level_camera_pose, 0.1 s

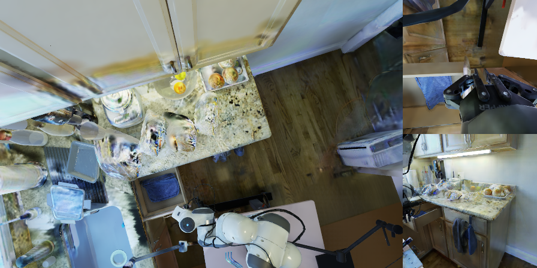R -74 1483 -358, -3 100 -8, 29 -7 -95, 22. Camera 1424, 0 100 9, 100 0 0
R482871160497600492529493405022

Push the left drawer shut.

R479870166495600499530500404022
